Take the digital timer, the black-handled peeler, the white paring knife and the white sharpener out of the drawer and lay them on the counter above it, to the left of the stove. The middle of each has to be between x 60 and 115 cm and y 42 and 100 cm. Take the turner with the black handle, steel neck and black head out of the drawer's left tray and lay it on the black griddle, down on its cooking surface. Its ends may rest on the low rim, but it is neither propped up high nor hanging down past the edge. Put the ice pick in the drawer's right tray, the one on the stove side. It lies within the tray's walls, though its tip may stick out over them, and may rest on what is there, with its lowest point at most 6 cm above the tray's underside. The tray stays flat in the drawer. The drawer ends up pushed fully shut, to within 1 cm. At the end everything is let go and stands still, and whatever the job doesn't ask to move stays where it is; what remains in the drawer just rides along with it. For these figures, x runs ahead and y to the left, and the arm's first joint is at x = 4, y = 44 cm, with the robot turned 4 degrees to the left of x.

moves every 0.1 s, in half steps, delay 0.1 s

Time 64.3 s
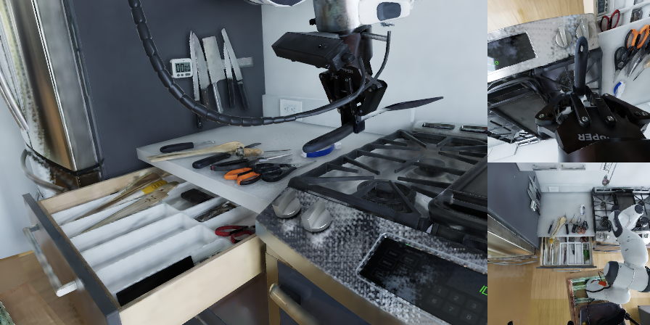C520 R549540395517596522457487589026e429447342

R618512489498500495490
R626512486
R610514489498500495490
R614516487498500495490
R619516487498500495490
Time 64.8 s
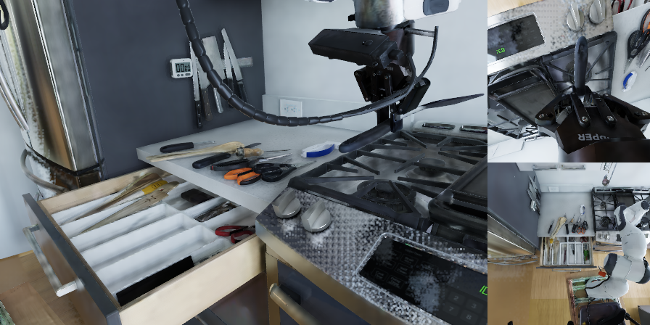C520 R564539391519596522460488591026e438452346

R627514484500500496490
R611516488
R614518487500500496490
R619520487501500494490
R627520484501500494490
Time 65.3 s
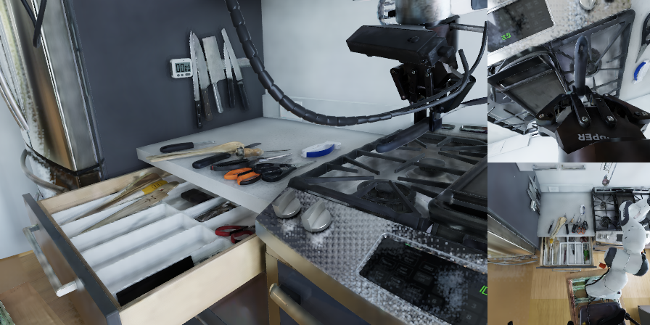C520 R578539386521595521462488592026e448458349

R609522488
R611526488500500496490
R616530488501500494490
R626532486501502494490
R609532491
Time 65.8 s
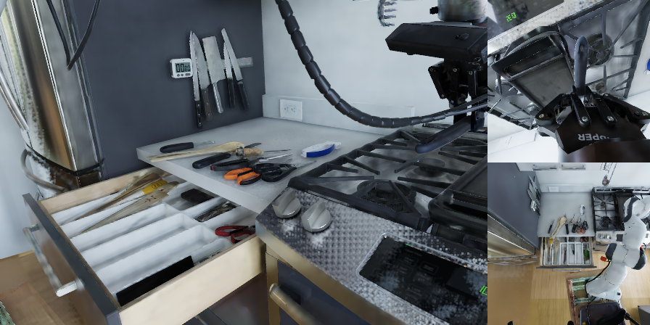C520 R593539382523595521465489593026e459468350

R606550489503502495490
R605566491505502496490
R595570492505502496490
R583580493
R568582496
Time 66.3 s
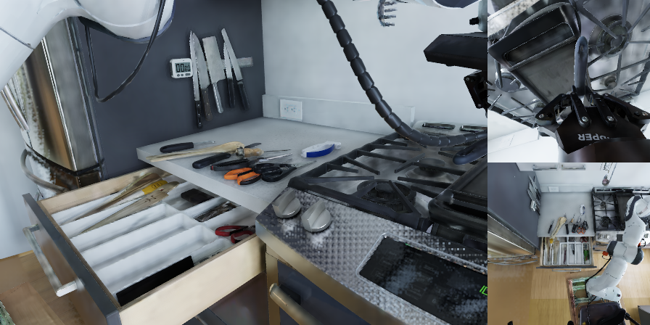C520 R606544379525595520466489593026e470482349

R555574500
R542566502
R535558503
R530550500505500496490
R528546499505500496490
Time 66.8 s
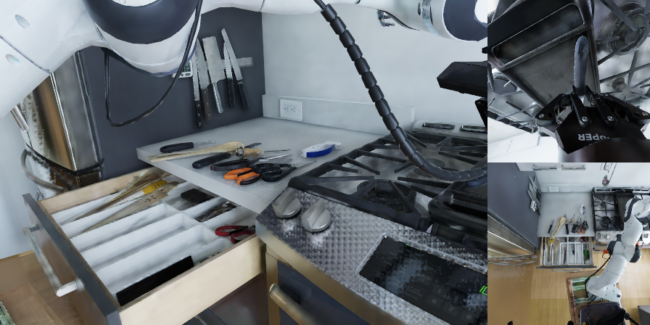C520 R611553379525595519466490593026e475491348

R528544499505502496490
R528542499506502494490
R528544499506502494490
R526544498506500494490
R524544497506500497490
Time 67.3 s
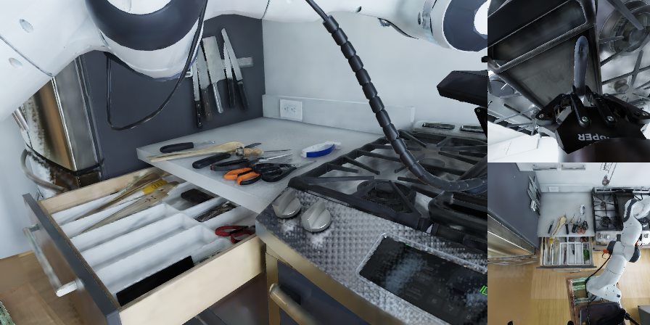C520 R611556379525595519466490593026e476493348

R524542497506500497490
R524538497505500496490
R524532497506500494490
R524528497506500494518
R524528497506500494518
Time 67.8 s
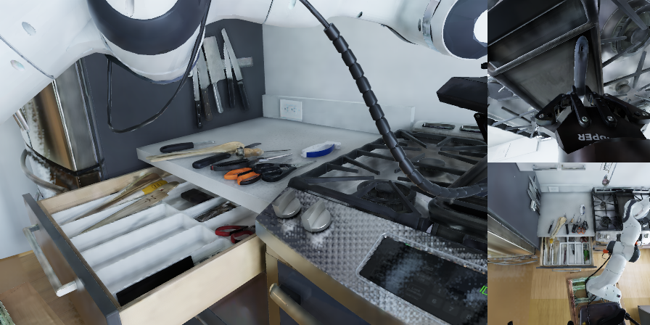C520 R611558379524595519466490594026e476494348

R522528496505500496518
R518528496505500496512
R515520497
R509510500
R505500503
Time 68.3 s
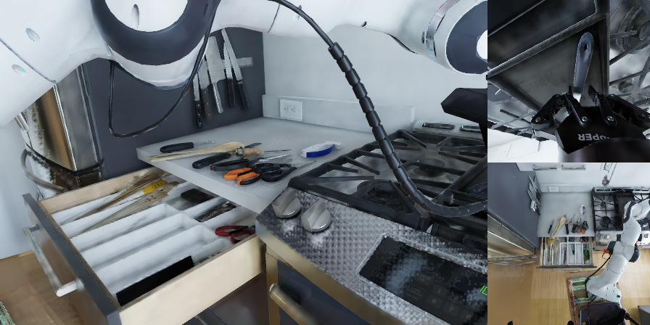C520 R614562378527594521467488594044e477496347

R503494504
R501494503
hold
R496502500
R495504497
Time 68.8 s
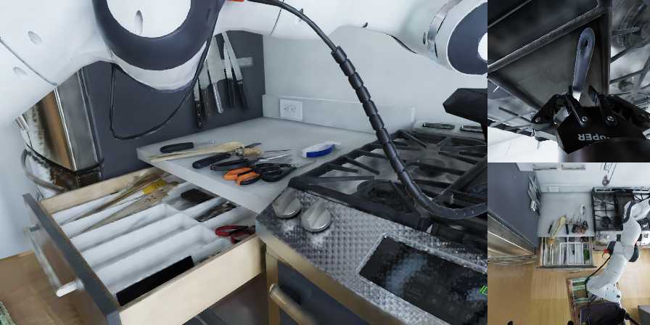C520 R615562379528594522466488593044e477497347

R495504497
R495502497
R495502497
R496500500
R496500500
R496500500
hold
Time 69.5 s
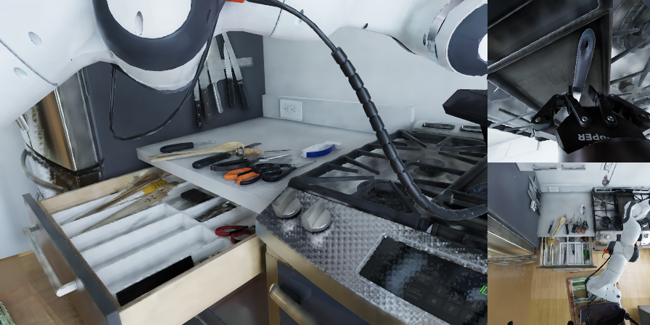C520 R615562379527594522466488593044e477497347

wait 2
R498474499
R498450499
R489414508499500502491
R481386515499500502491
R461404531496502503493
R445434543494504503500
